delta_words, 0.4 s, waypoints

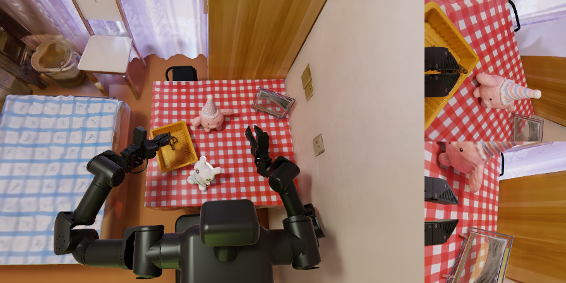R 205 1062 457, -11 49 87, 99 0 13, 25. L -217 1028 399, 45 64 63, 86 -11 -50, 5. Camera 1221, 0 94 34, 100 0 0

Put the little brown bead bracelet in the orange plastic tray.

R open 2 L right 1 down 90 near 9 tipaway 4 cw 9 tipleft 13 close 5
